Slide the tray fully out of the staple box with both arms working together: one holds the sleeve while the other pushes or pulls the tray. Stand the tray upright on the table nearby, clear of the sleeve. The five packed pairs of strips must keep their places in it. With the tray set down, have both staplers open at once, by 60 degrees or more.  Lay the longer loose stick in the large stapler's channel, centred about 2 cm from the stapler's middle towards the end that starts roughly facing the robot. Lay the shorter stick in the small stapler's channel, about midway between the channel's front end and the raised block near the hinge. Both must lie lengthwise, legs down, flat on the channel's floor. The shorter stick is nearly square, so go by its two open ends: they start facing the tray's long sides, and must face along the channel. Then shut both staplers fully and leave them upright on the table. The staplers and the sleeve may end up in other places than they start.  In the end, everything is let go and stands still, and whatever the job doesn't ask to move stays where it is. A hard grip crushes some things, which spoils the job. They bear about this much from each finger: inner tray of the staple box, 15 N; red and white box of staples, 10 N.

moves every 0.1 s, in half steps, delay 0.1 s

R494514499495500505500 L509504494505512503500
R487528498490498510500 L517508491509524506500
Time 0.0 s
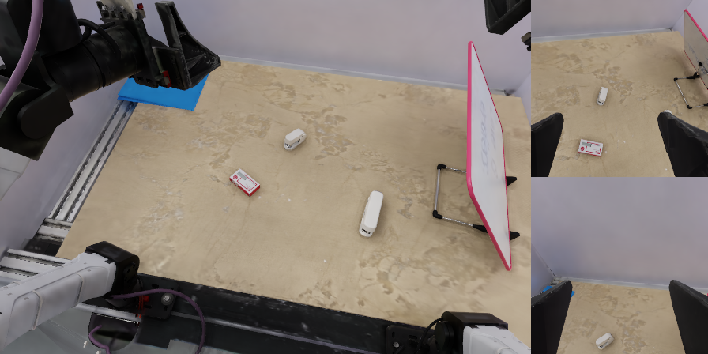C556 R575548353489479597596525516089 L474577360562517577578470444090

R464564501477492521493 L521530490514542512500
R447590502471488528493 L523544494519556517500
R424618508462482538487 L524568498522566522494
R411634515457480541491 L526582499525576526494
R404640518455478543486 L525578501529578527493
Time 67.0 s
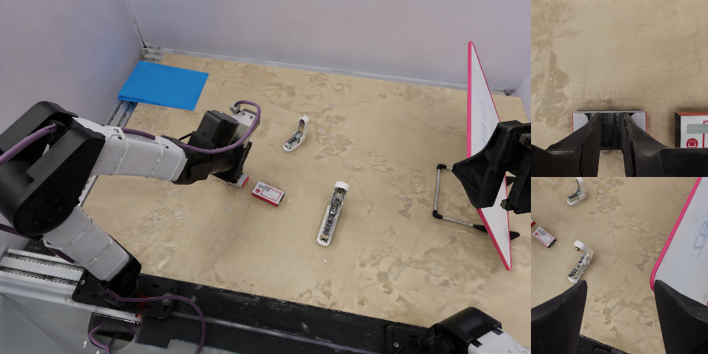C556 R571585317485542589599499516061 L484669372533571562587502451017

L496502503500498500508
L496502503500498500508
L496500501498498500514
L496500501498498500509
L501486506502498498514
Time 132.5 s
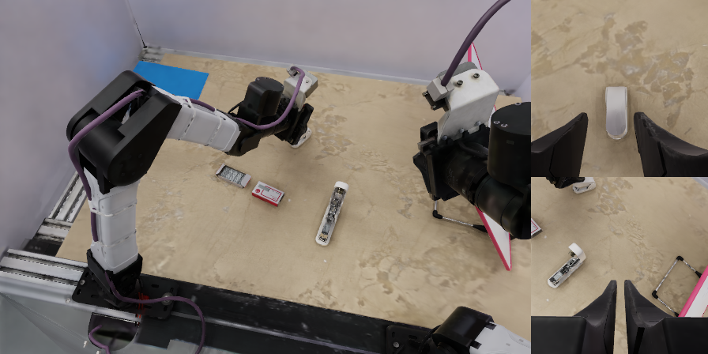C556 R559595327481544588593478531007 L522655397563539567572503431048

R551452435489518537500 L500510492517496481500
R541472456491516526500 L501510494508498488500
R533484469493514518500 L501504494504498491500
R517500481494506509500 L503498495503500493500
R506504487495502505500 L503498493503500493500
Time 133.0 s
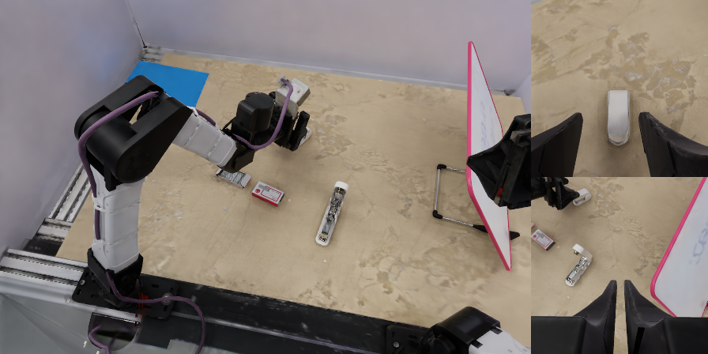C556 R570585318485541590598497517007 L521655397564528571574503432054

R500504490 L501502494
R499502492 L500504492
R499500492 L501506494
R499500494 L501504496
R501498494 L504504497
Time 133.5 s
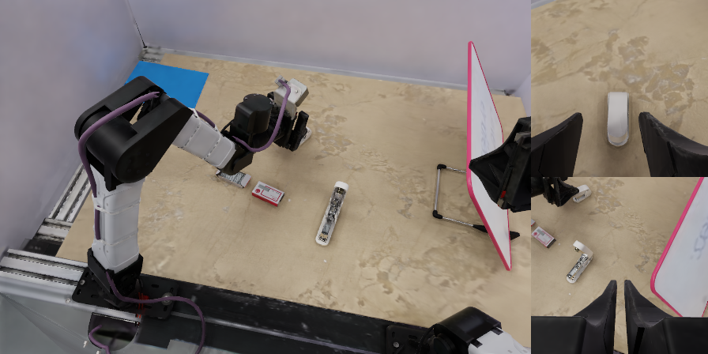C556 R570585318485542589598499517007 L521655396565526572574502433054

R501498496 L502504498
L502504498
L502504498
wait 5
L502498502502500498500
L505498503505500495500
L507508503507500495500
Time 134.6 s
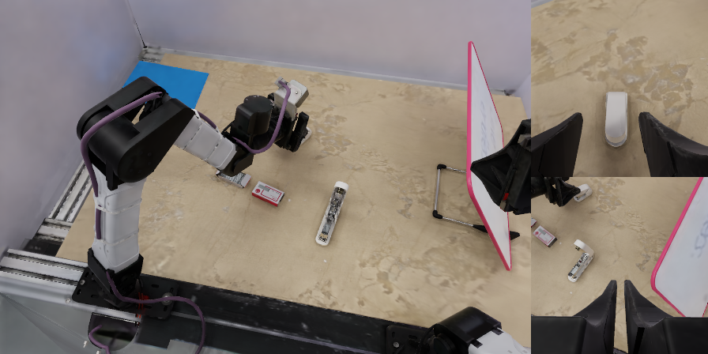C556 R571585317485542589599499517007 L521656396565525572574501433054

L509520502509502492500
L509534502507502495500
L509540502505502495500
L507532503504502497500
L504522501502502498500
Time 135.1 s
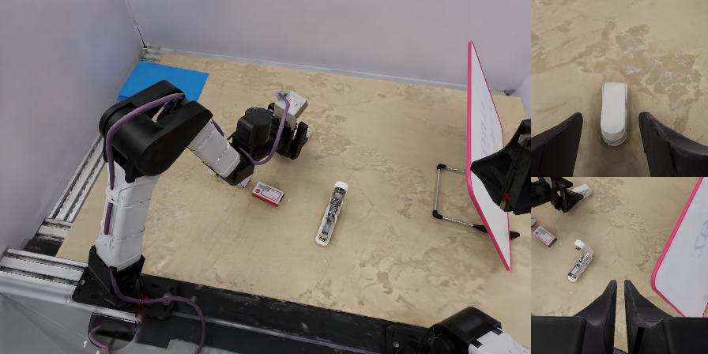C556 R571585317485542589599499517007 L522664396565524572574501433054

L504504501
L504494501
L504490501
L504492501
L502494500
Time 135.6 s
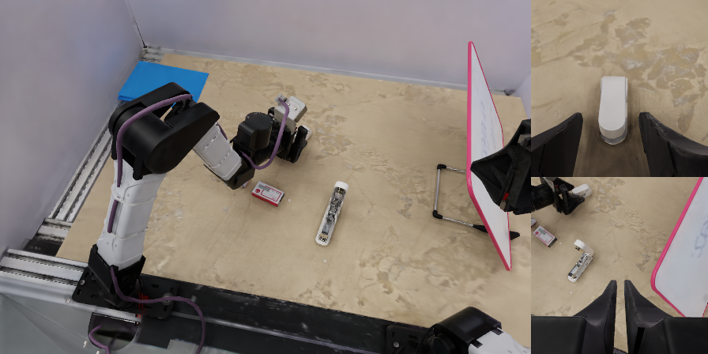C556 R571585317485542589599499517007 L522666396565524572574501433054

L502494500
L502494500
L502496500
hold
hold
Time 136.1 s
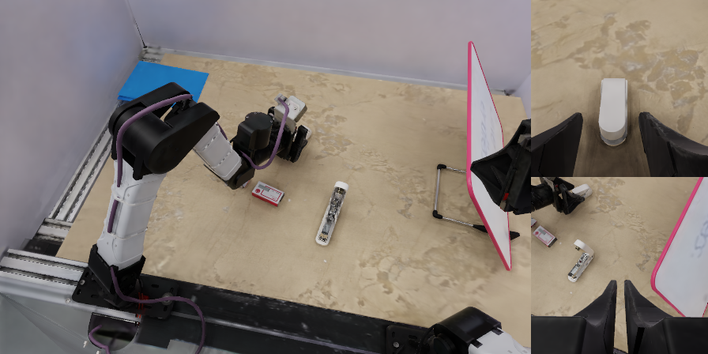C556 R571585317485542589599499517007 L522666396565523572574501433054

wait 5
L500498500500500500494
L500498500500500500494
L500498500500500500488
L500498500500500500491
L502498500500500500494
hold
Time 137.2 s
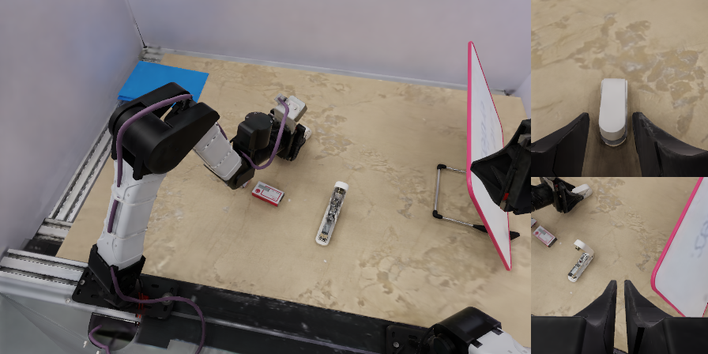C556 R571585317485542589599499517007 L522666396565523572574501433041

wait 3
L500498500500500500494
L500500500500500500494
L500500500500500500488
L500498500500500500491
L500498500500500500493
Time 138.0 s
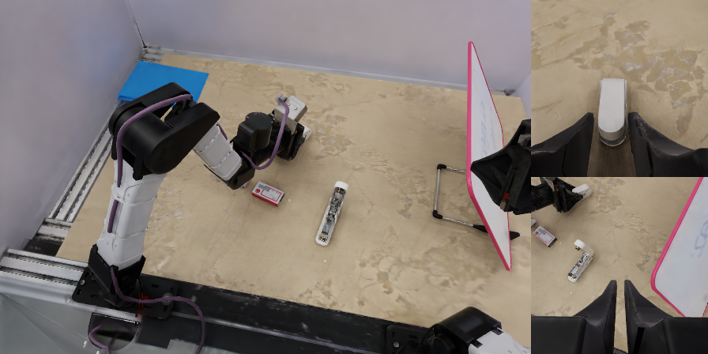C556 R571585317485542589599499517007 L522666396566523572574501433030

hold
hold
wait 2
L505478507504500497494
L508456513507500495494
L511450514509500494488
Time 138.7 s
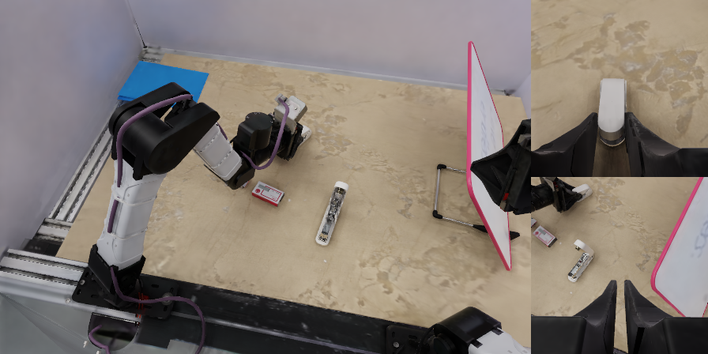C556 R571585317485542589599499517007 L522666396566523572574501433023

L513442516509500494490
L508456513500500502494
L505470507492500510494
L498478498478500522494
L488482490465500533504
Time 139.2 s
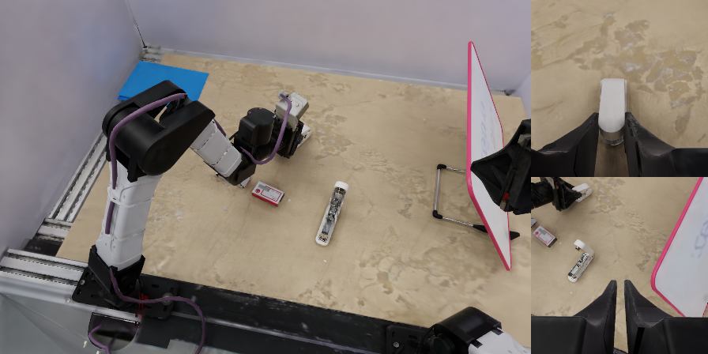C556 R571585317485542589599499517007 L522665396565528571574501432022

L478474482459500540500
L469468473453500543500
L456494461446500551500
L446524451441500556500
L439530446440500558500
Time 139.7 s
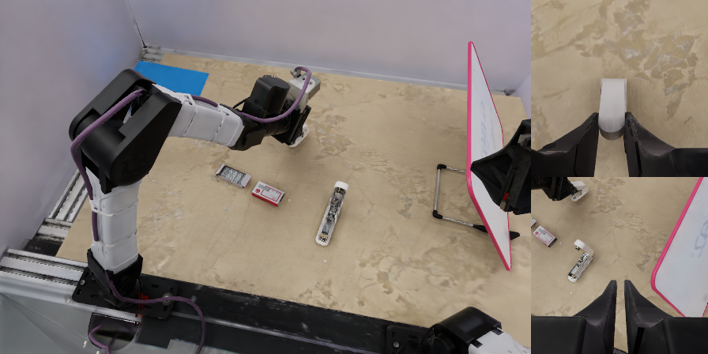C556 R571585317485542589599499517007 L521658395557555562573501432022

L434522443439498556500
L435512447441498556500
L435512449443498553500
L435522449443498553500
L435524447443498553500
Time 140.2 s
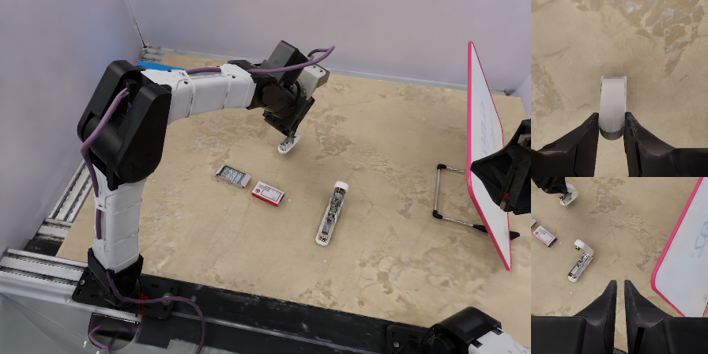C556 R571585317485542589599499517007 L516655390539582542572501431022

L442522450446500551500
L445516455452500546500
L447516457453500543500
L450516461457500543500
L460516471460498538500
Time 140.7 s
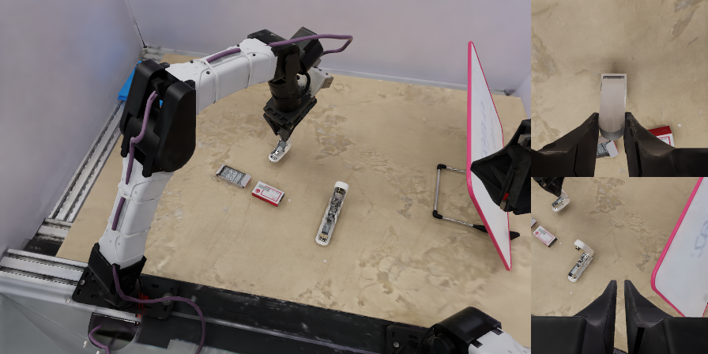C556 R571585317485542589599499517007 L512655386520596522572501431022

L465520478465498533500
L475520488474498525500
L483520495483500517500
L480522490486500515500
L474526482486500515500
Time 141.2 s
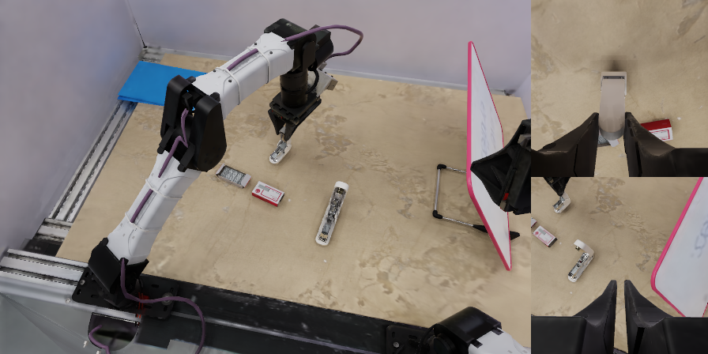C556 R571585317485542589599499517007 L513657388510599512572501431022

L472524481486500513500
L473522485488498512500
L473522485488498512500
L475522484488500512500
L475522484488500512500
L475522484488500512500
L477520488490500510500
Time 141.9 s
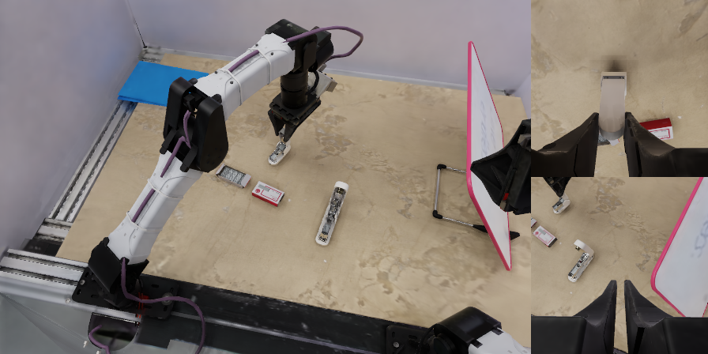C556 R571585317485542589599499517007 L512658387509599510572501431022

L484516493493500507500
L489506498
L494502501
hold
hold
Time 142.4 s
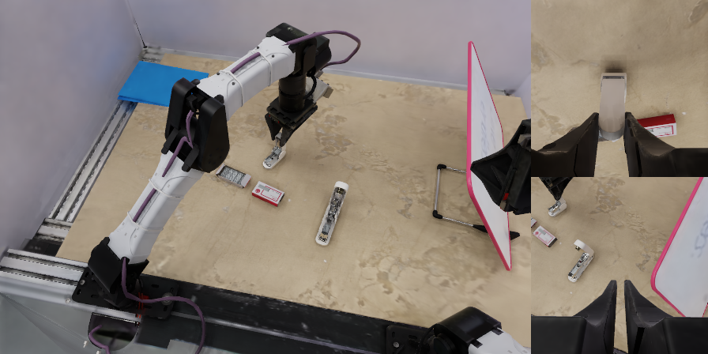C556 R571585317485542589599499517007 L510660385505600506572500431022

hold
hold
L500500502502500500514
L500500502502500500507
L503482504506500497522
L506460509509500492513
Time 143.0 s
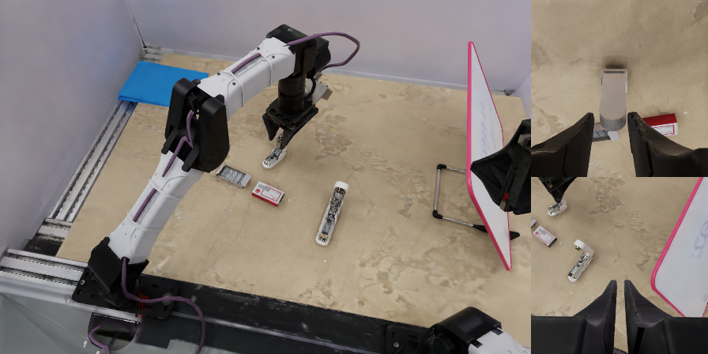C556 R571585317485542589599499517007 L510661385504600505572500431033

L505446507512500490517
L505432505514500487506
L497426496516500487500
L493420493517500485500
L493414493521500480500
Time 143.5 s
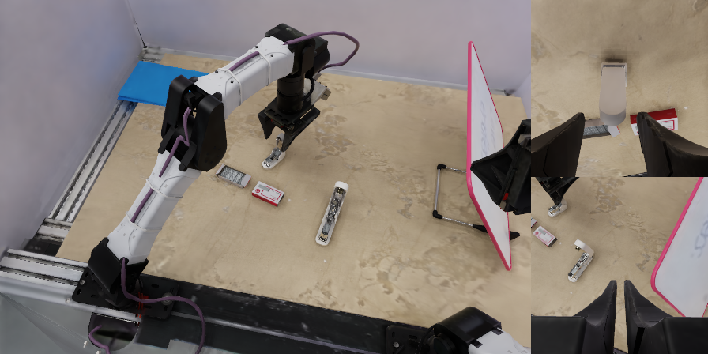C556 R571585317485542589599499517007 L508659383504600504572500431050

L500410500526500475500
L510412510535500467494
L515414517542500462494
L521424523549500456488
L528428529554500451488
